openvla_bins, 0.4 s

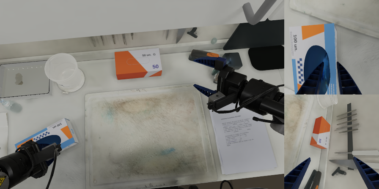R 190 -71 705, -72 -37 59, -15 -74 -66, 102. L -337 212 768, 20 -2 98, 47 88 -8, 31. Camera 869, 0 -32 -95

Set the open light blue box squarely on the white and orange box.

128 128 128 128 128 128 255 144 118 128 127 129 132 0
